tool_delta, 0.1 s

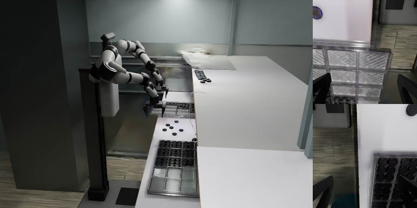R -10 658 1584, 3 100 -1, 100 -3 -9, 89. L 23 657 1951, 2 100 1, -100 2 9, 89. Camera 826, 0 34 94, 100 0 0

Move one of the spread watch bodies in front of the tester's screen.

L506497504500501500460
